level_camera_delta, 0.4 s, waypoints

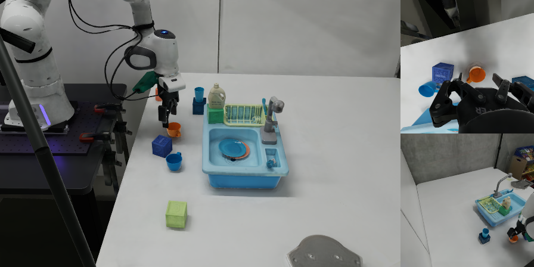R -116 783 1144, 0 100 0, 28 0 96, 87. Camera 846, 0 59 81, 100 0 0

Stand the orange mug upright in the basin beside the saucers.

R508526502500500499501
